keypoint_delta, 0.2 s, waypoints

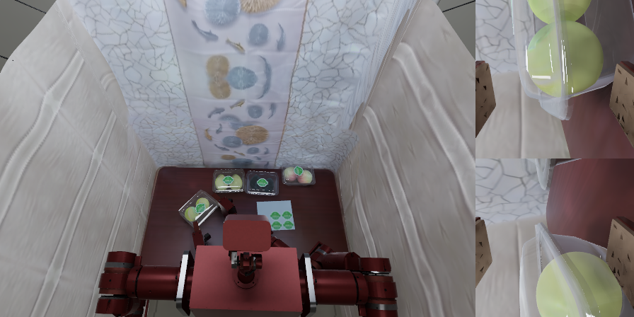R -139 1306 596, -66 21 72, 14 98 -16, 55. L -226 1306 447, -28 21 94, 6 98 -20, 54. Camera 1373, -2 84 54, 100 2 0

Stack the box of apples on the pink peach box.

R498500498501514498498488502 L500500501498487503500513498
